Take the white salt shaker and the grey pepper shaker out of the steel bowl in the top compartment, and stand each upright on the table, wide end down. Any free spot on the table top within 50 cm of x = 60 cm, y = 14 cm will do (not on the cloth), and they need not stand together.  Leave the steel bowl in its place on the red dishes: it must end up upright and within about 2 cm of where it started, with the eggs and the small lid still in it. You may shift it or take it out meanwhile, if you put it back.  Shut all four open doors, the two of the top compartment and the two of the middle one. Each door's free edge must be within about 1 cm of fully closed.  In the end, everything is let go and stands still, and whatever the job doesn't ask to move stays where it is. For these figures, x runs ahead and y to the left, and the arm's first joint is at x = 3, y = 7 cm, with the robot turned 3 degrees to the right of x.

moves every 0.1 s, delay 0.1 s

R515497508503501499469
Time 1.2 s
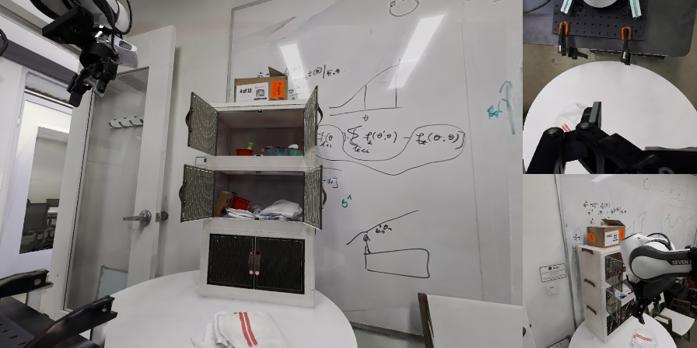C493 R390444375509595471408519533087e383372275

R530494515507502499469
R555488528512504498471
R574484536516505498482
R585481540518506497492
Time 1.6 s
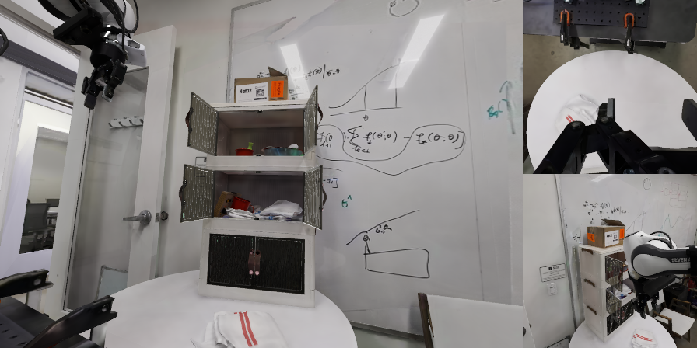C493 R395443378510597476409518536064e384372275

R588479541519506497500
R587479543519505496500
R586479544518505496500
R586480545518505496500
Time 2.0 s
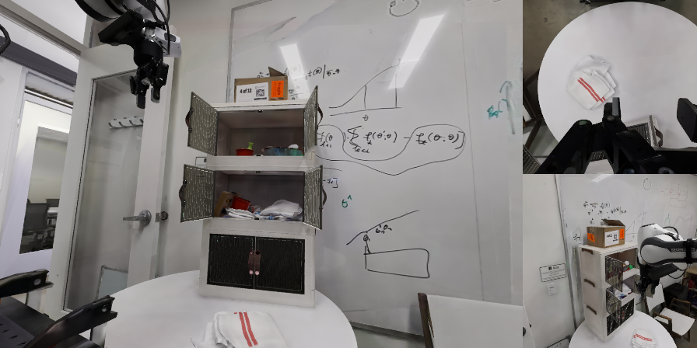C493 R423437391511599497412511547056e385371277

R587480546517505496500
R588481546517505496500
R589481547517505496500
R588482551517504494500
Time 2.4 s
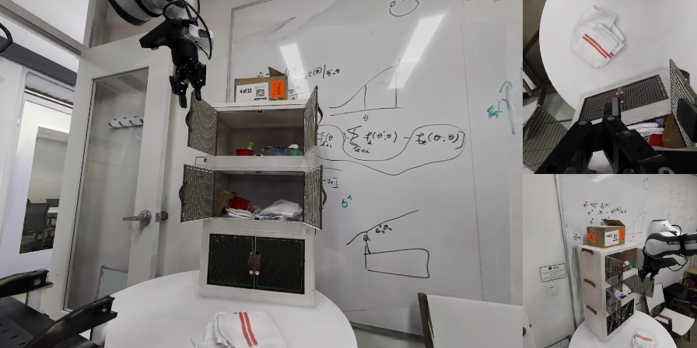C493 R448432403515598515416504554056e389369283

R586483554518504493500
R581486561518503490500
R578488565518503489500
R576490569518502487500
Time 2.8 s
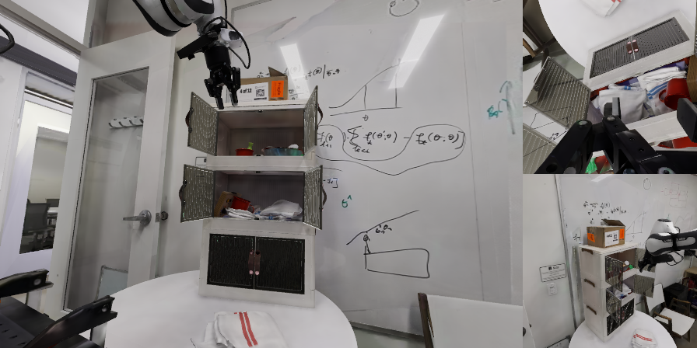C493 R471427415523593530419501559056e395368292

R576491570518502486500
R578491570518502486500
R580491570517502485500
R573491563515502486500
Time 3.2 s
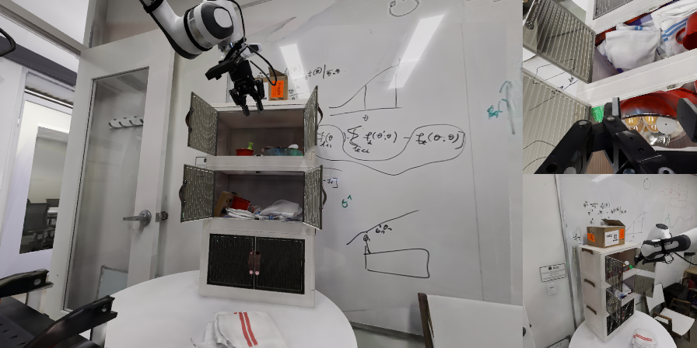C493 R494425437537579548421499562056e405369307

R566491557514502487500
R552492545510501490500
R542492536508501492500
R528492523505500494500
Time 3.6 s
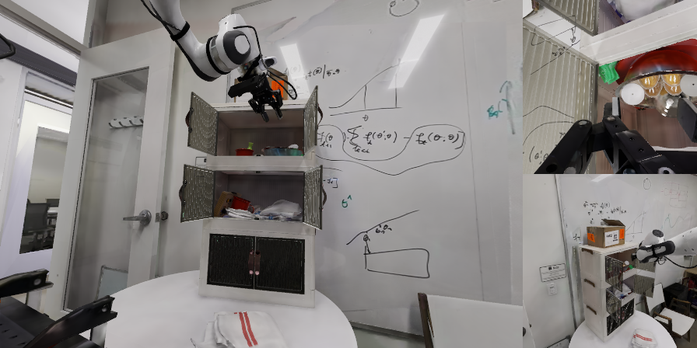C493 R511424451546568557423498564056e414373320

R517492514503500496500
R510493507501500497500
R507494503
R505495502
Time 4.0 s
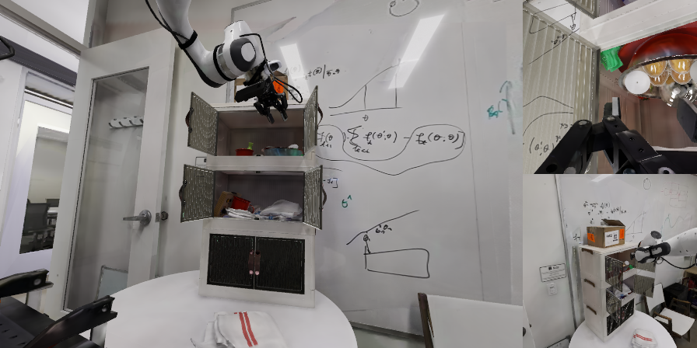C493 R515423456548565559423499564056e417376325

R505497501
R505498501
R504499501
R502500501
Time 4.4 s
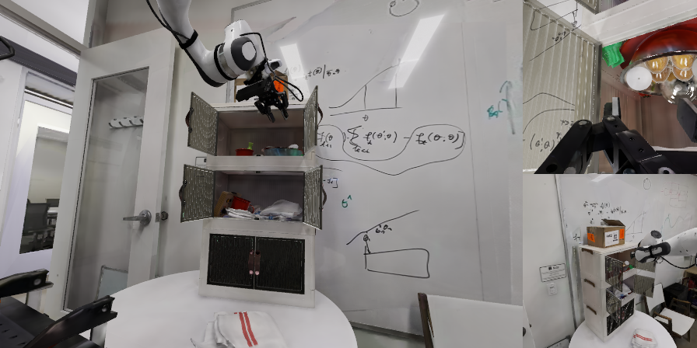C493 R516422456549564559423500564056e417376325

hold
hold
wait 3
R504504509505499496500
R510509517509498492500
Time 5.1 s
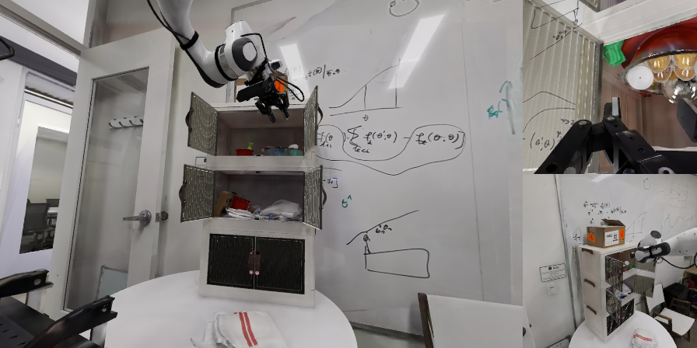C493 R517422456550563560423500564056e418376326

R517520531515497486500
R523531541519496481500
R528540548519497479500
R530544552519499478500
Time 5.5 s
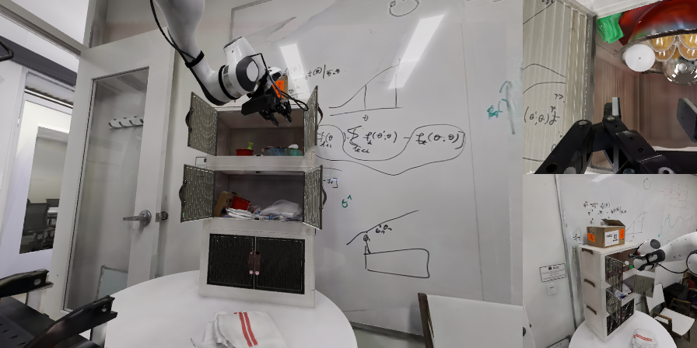C493 R521425465556545570421501562056e422382333

R527535549515500482500
R523524545513501485500
R516509532509501490500
R512496519506501494500
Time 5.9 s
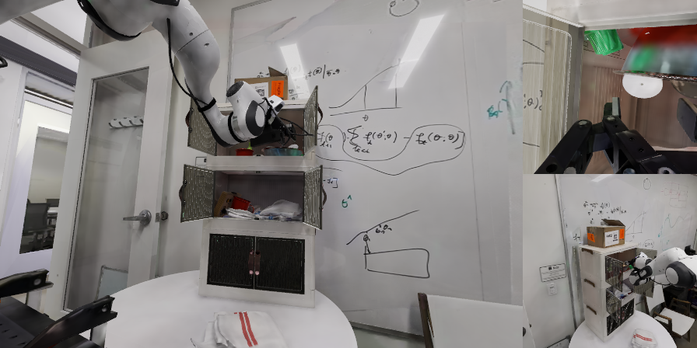C493 R527438477561525576421506561056e429396350

R509490509504501497500
R508488502503502499500
R506490499
R505495498
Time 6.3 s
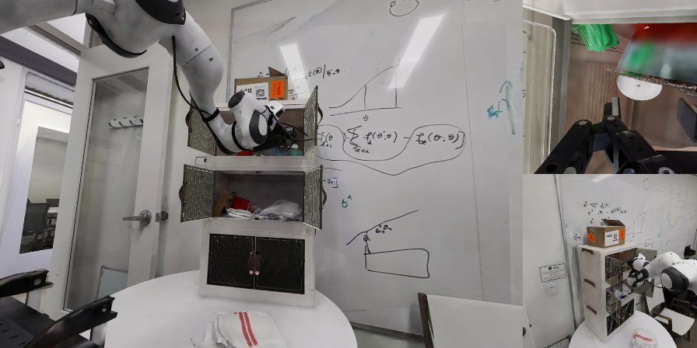C493 R529438481561519577421507561056e430402354

R503499498
hold
R500502500
hold
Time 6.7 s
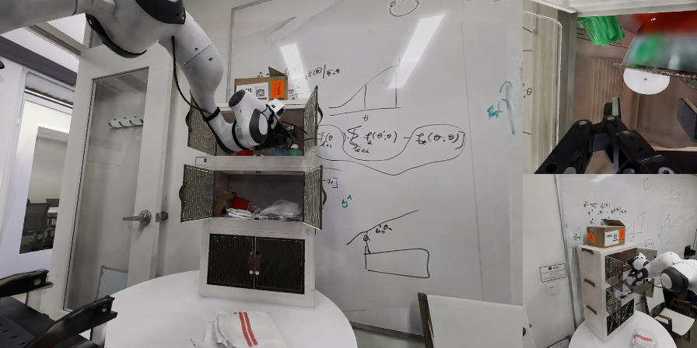C493 R530436480562519576422506562056e430402354

hold
hold
hold
hold
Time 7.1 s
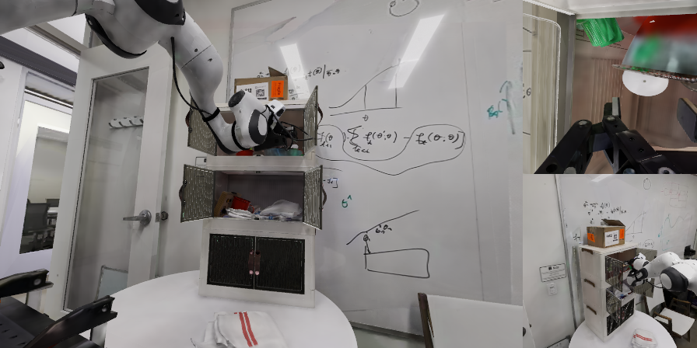C493 R530437480562519576422506562056e430403354

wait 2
R503503503
R505506506
R509509510
R513512513
R515513514
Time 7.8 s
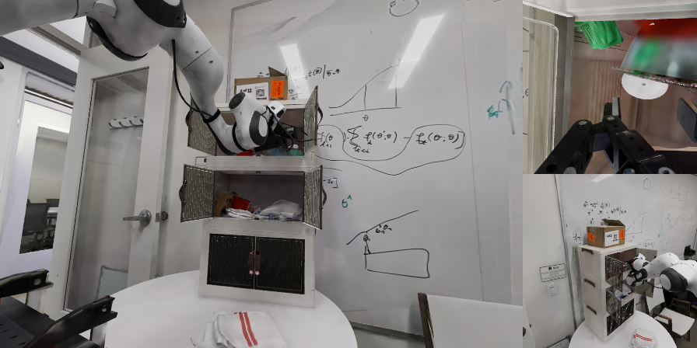C493 R531438482562519576422507562056e431404355

R516513515
R514511513
R512508512
R509505508
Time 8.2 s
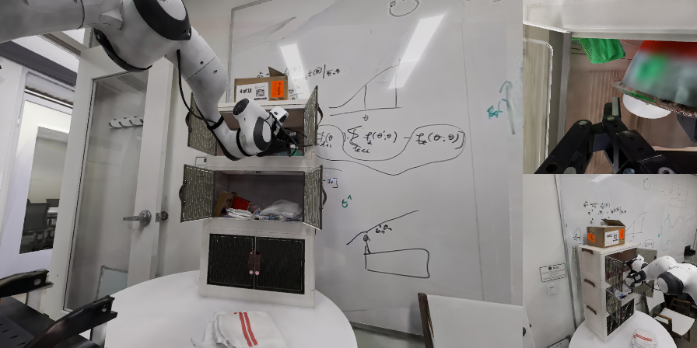C493 R534442485563518576422508562056e433409358

R507502506
R505501503
R504500502
R504501501500500503500
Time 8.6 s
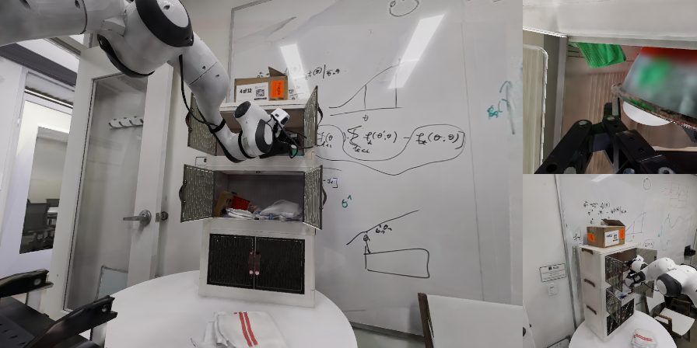C493 R535442486563518576422509562056e434412359

R504502501500500503500
R503501501
hold
hold
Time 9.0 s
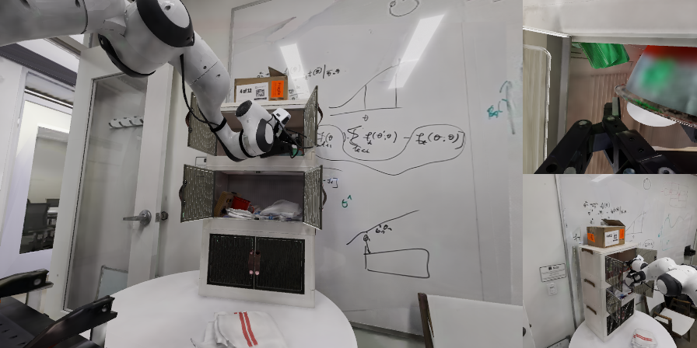C493 R536442486563519576422507563056e435412358

R498501501
R498501501
hold
hold
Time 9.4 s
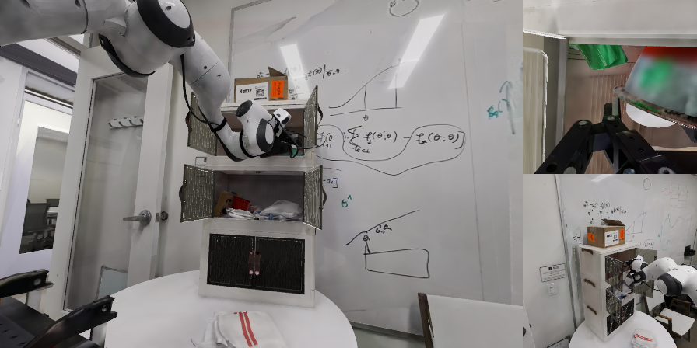C493 R536442487562519576422506562056e435412358

hold
hold
hold
hold
R500500500500500500460
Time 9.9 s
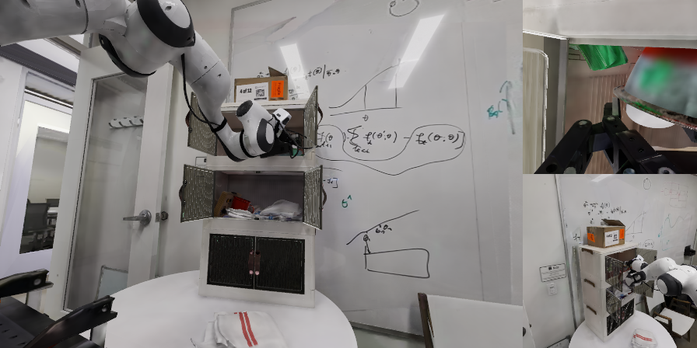C493 R536442487562519576422507562056e435412358

R500500500500500500460
R500500500500500500460
R500500499500500500460
R500500499500500500460
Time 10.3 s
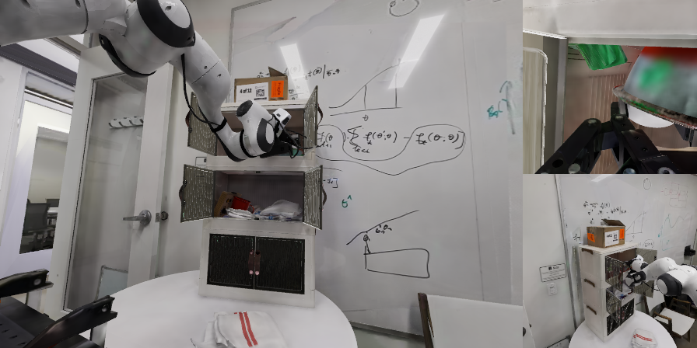C493 R536442487562519576422507562045e435412358

R500500499500500500460
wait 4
R499492498
R497483496
R491467488498501502490
R485453481496501503490
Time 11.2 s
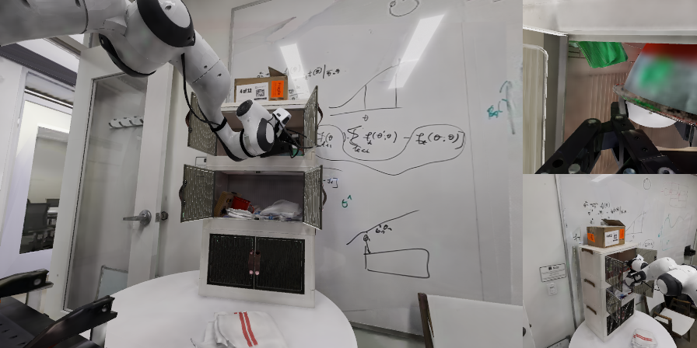C493 R536442487562519576422507562045e435412358

R471452465488501511490
R458458451481501517490
R447474440476501523490
R440489433473500527490
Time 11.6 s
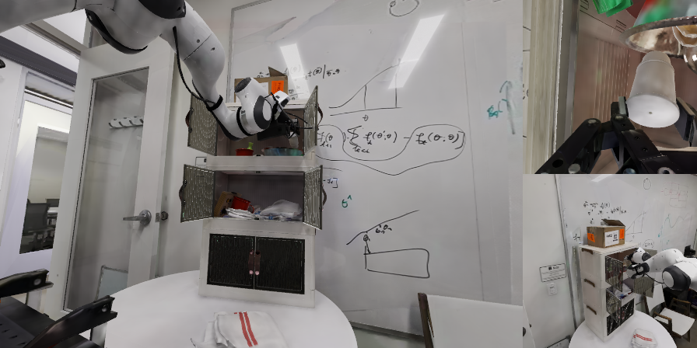C493 R533427481561530573423505563045e430399350

R443502439477499525490
R450509448481498520490
R466511463488498512490
R479513476493498507490
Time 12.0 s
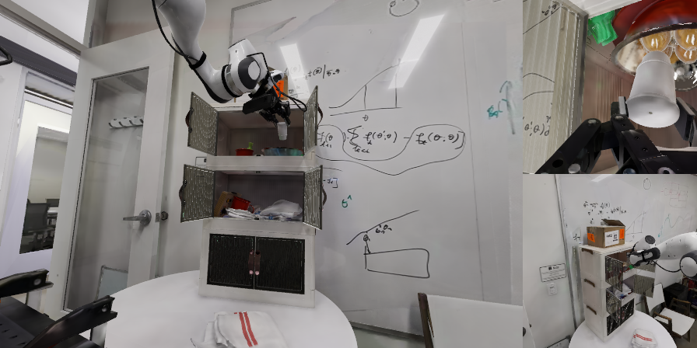C493 R520423468552557564422501563045e421382336

R488512486496499504490
R492510491497499502490
R493506493
R494503494
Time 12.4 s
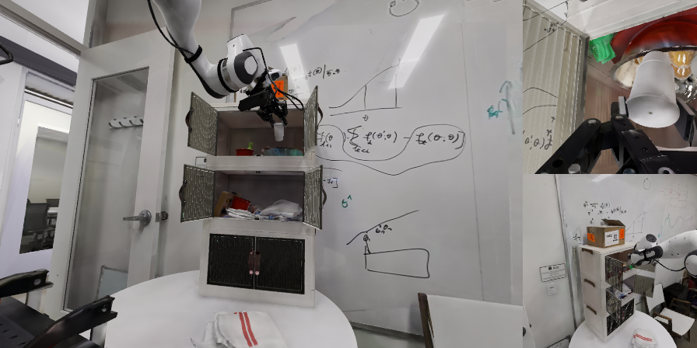C493 R517426465550561561422501563045e419380332

R494500495
R495499496
R495498497
R497499499
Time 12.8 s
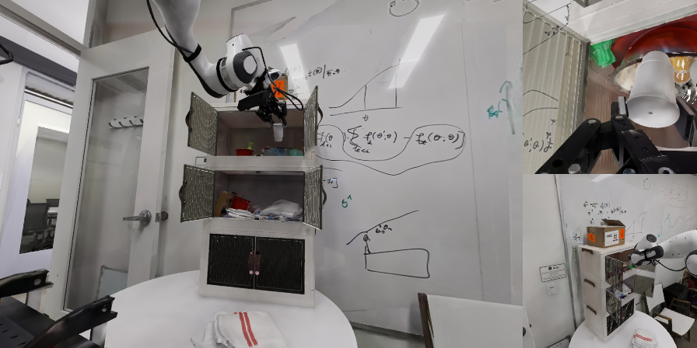C493 R516427463549562561422501562045e419379332

hold
hold
R502501501
R502501501
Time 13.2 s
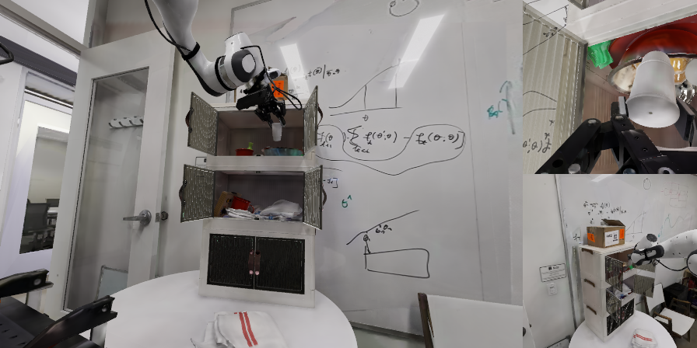C493 R515426463549563561421501562045e418378331

R502500501
R502500501
R502500501
R502500501
R502500502
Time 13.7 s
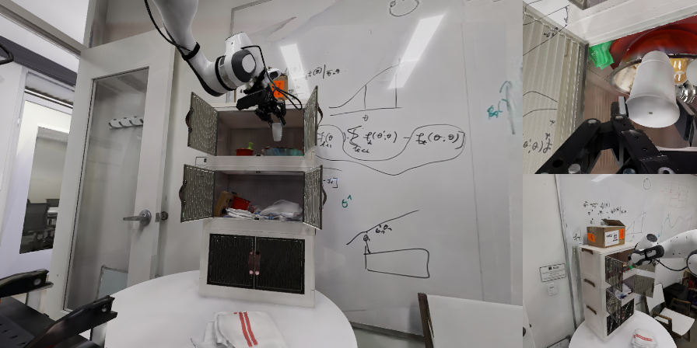C493 R515426463549563561422501562045e418378331

R501500502
R501500502
R493510491498499502490
R485520479494498504490
R471536461489497508490
R459546445485495510490
R449549434483494512490
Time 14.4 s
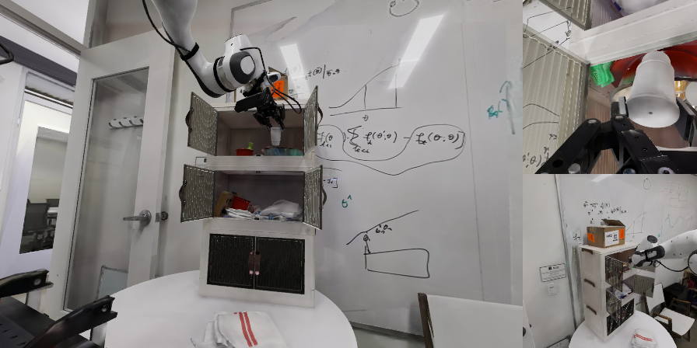C493 R513434458545568557421502561045e417377329

R443550428483494512490
R442550425483494512490
R442551424483494512490
R443551424483494512490
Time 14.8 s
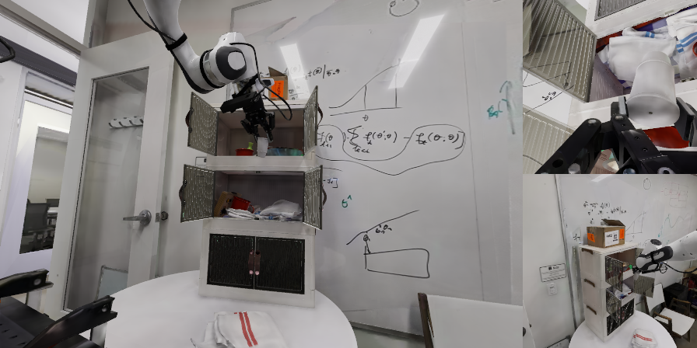C493 R499450441533583545417502556045e412373319

R445550426483494512490
R446549427483494512490
R448549428483495511490
R447549432483492509490
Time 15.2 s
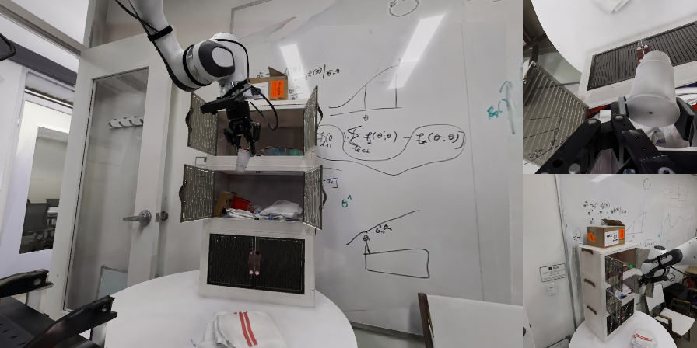C493 R484468421519593530414501551045e408370310

R447550435483490508490
R445551443481483504490
R444552450480478501490
R444553457480473499490
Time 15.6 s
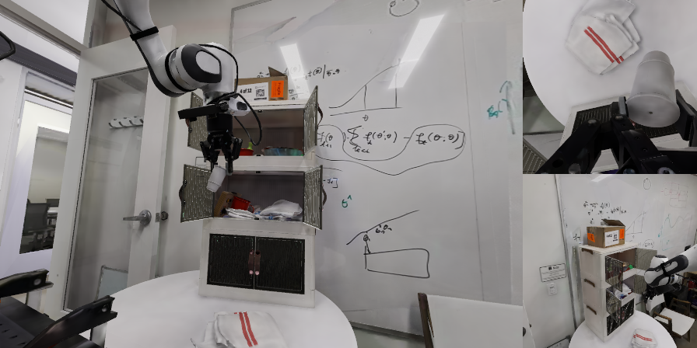C493 R468485403507599513408501540045e405369306

R444553461480471498490
R446554464480470497490
R448555466480469497490
R449557468480469497490
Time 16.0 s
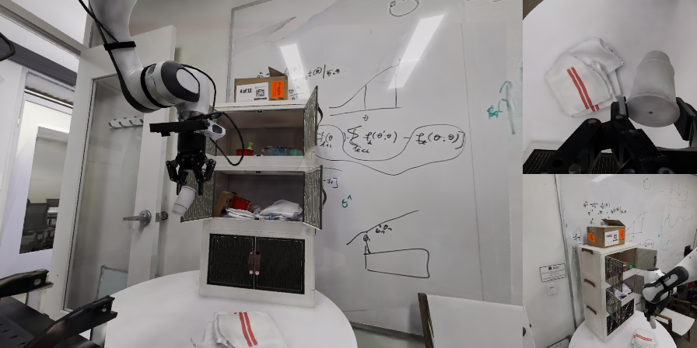C493 R451500393504600497401505515045e404369307

R450558469479469497490
R451558471479469497490
R451559472480469498490
R454560479481469497490
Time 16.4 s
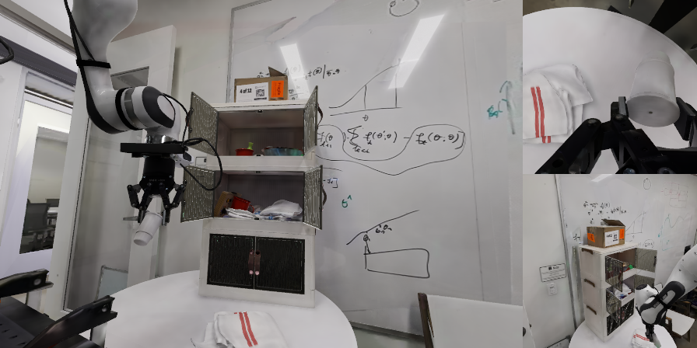C493 R432519381511596476403505478045e404371318

R456561485481469496490
R466562507485468493490
R475564529488468490490
R483566549491468488490
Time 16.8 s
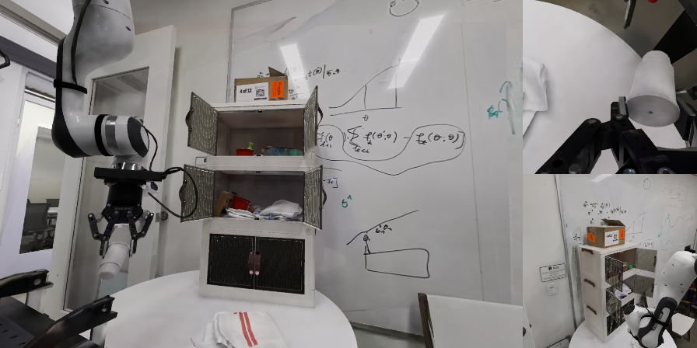C493 R418536374524590464416500446045e404378334

R488568559492468487490
R490570564493468487490
R492572565494468486490
R492572566495467486490
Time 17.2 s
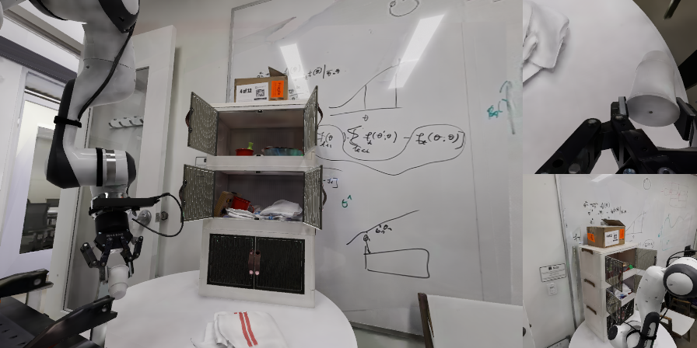C493 R413550385542584467437501423045e401391353

R492572566495467486490
R489574564496467486490
R487576563495466486490
R484577551497470486490
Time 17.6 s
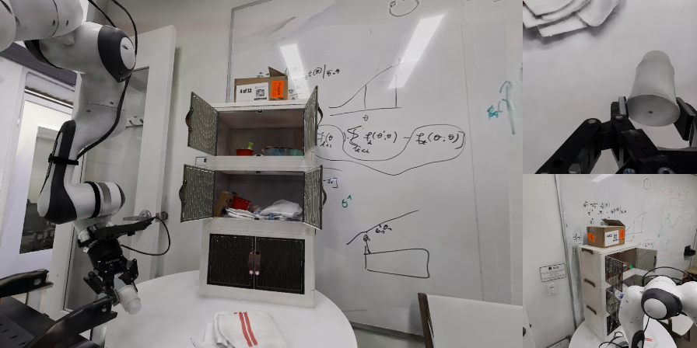C493 R410571402563575481470501405045e389414369

R481578540498475487490
R485566528500483490490
R490554520501489493490
R496538517502494496490
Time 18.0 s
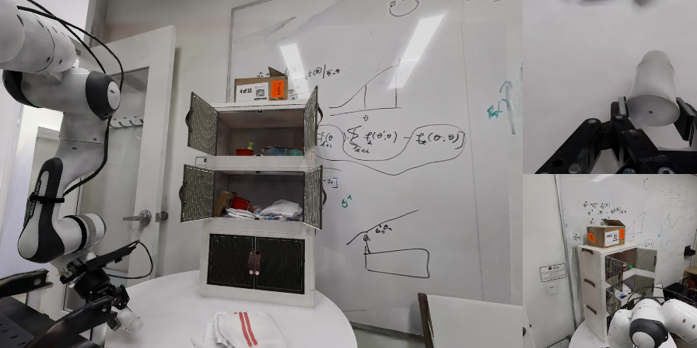C493 R405590410575566494494498400045e378436375

R500527516502497498490
R501516514503498500490
R500509512
R499506509
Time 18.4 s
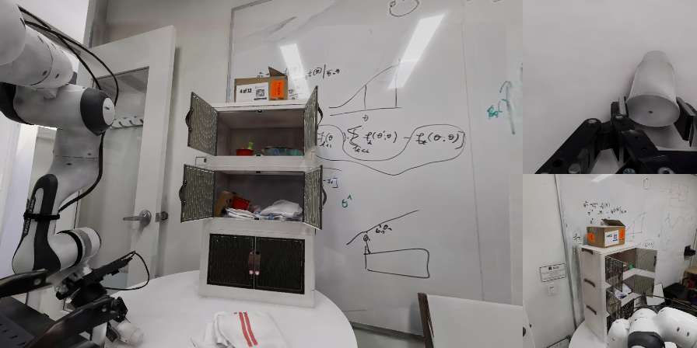C493 R404598412577564496497498400045e375445375

R498505507
R498505506502499501529
R498505506502499501529
R498505504502500501529
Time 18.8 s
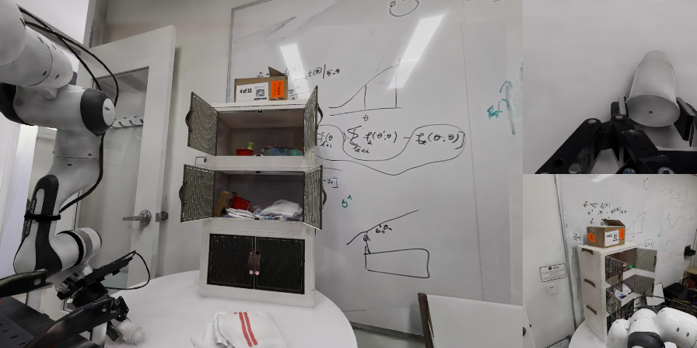C493 R405598413577564497498499400048e376446375

R498505502501501501522
R498504500501501501512
R498503499
R499501499
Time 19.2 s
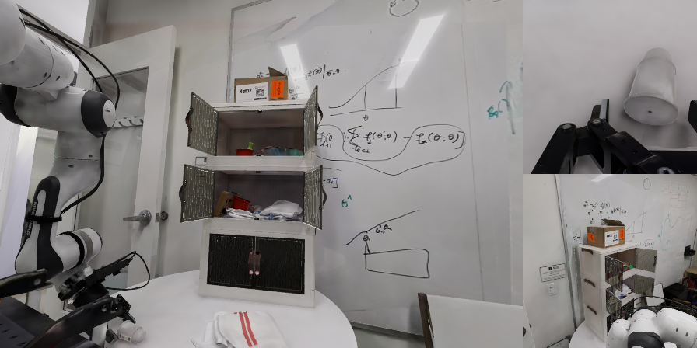C493 R404599414576564498498499400074e376447375

hold
hold
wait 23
R499492500500500506500
R499485500500500512500
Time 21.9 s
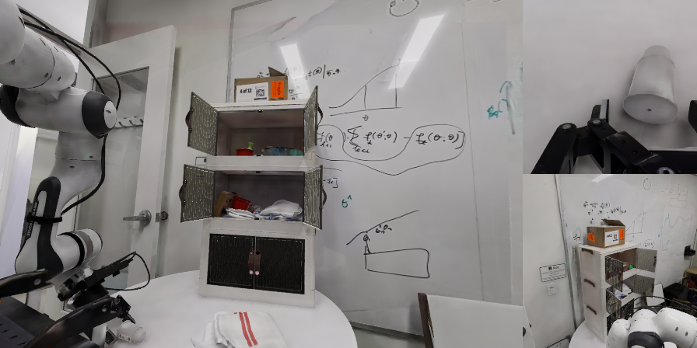C493 R404599414576565498498500400074e377446376

R499478499501501522500
R502473498501502530500
R506476495502504534500
R508480492502505536500
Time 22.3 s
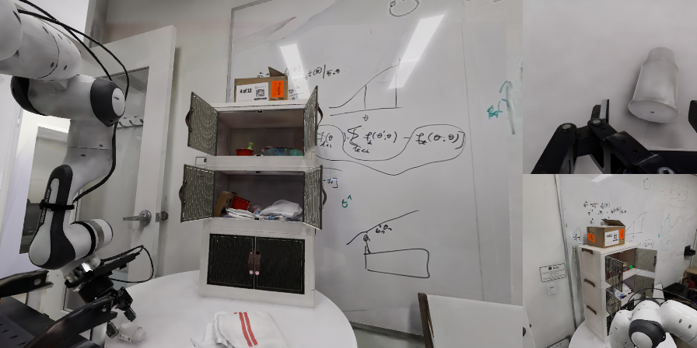C493 R404595415564577499497502400074e384437376

R508487489503506537500
R505492489503506536500
R503495490504506536500
R501496493505506536500
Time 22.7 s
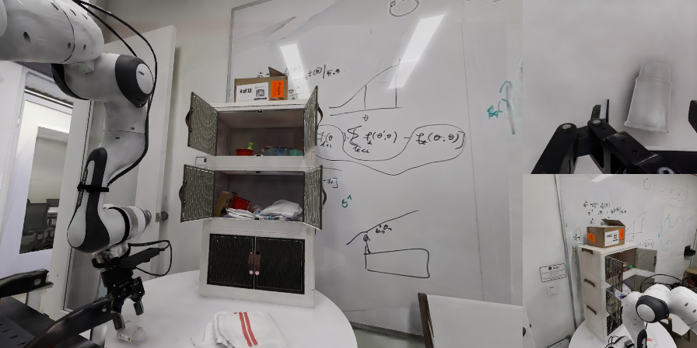C493 R407591414539592499490503401074e401427375

R501496496505506535500
R502496499506506535500
R503496501506507536500
R503498503507507536500
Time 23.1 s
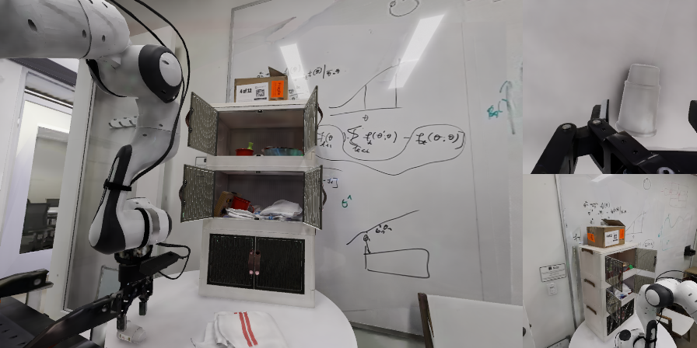C493 R410590411503600501482502402074e427426368

R502501504507507534500
R501504505508507531500
R499506506506506524500
R496507507505505519500
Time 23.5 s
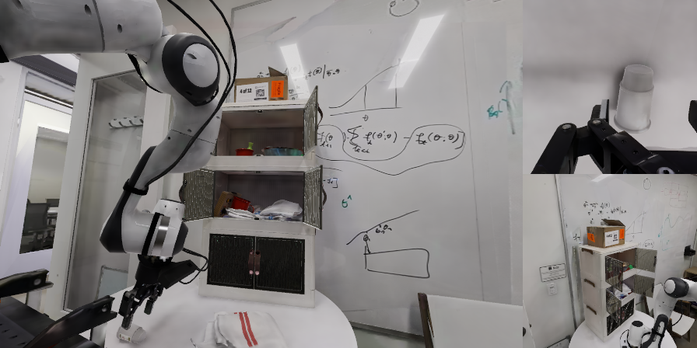C493 R413588410473596506476500403074e454433352

R493507509503503513500
R494506510502502508500
R497506511501502504500
R500506510
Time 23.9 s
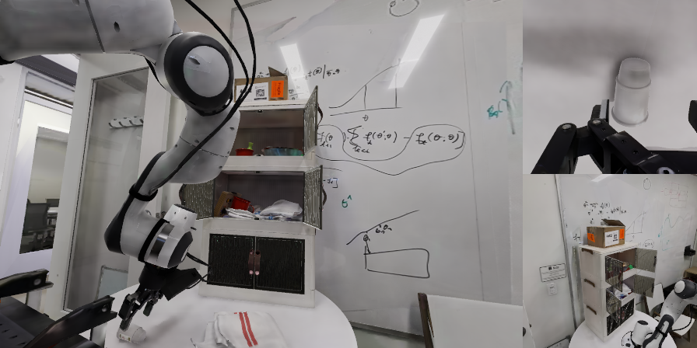C493 R411588409462592510473499404074e464441342

R503507509
R504507508
R504507507
R502506505
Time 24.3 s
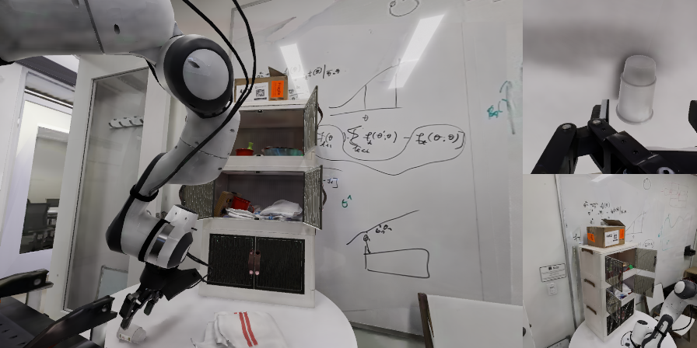C493 R411588410461592510473499404074e464441342

R500504503
R499502501
hold
hold
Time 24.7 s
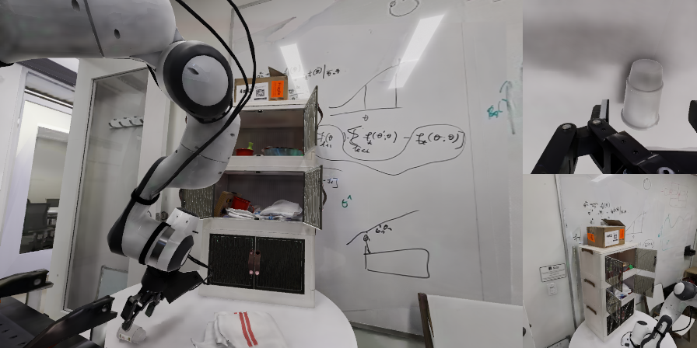C493 R411590412460591511472499404074e464444342

R501498499
R501498499
R501498499
R501498499
R501498499
R501498499
R501498499
R499506500500499500488
R497513501500498500488
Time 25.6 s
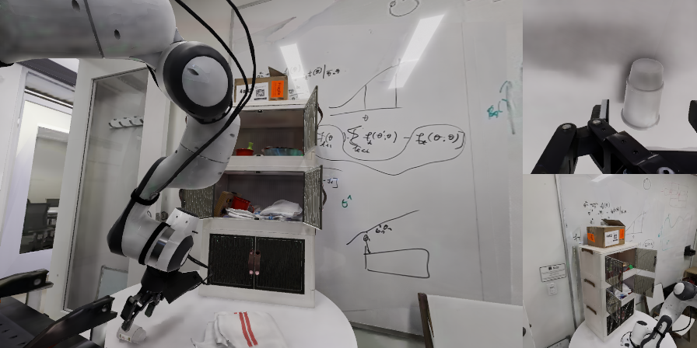C493 R411590412460591511472499404073e464444342

R494520501500497500490
R492528502
R492529502
R493527502500498500500
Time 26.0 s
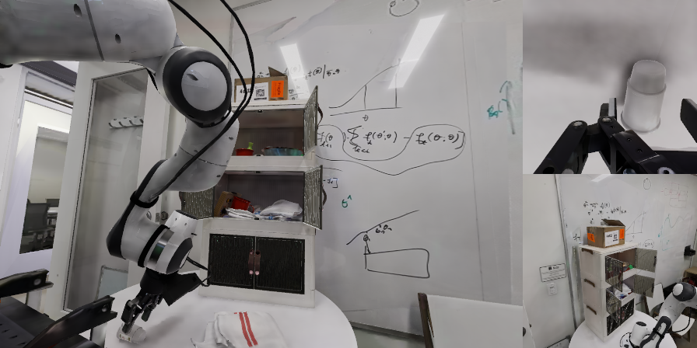C493 R410592412460591510474499403062e464445343

R496520502
R499514502
R500510501
R501509500
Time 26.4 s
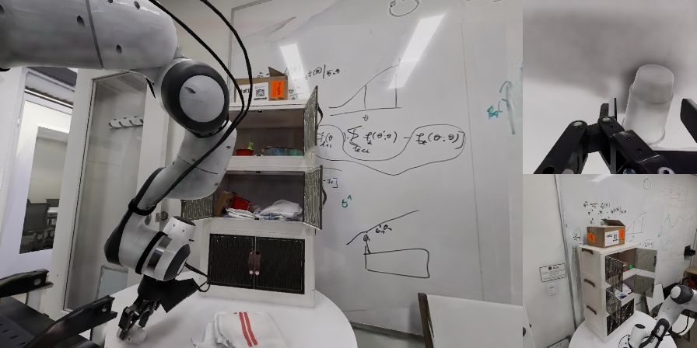C493 R408596412460591509475499403062e463449345

R500508500
R500508499
R499508499
R499506500
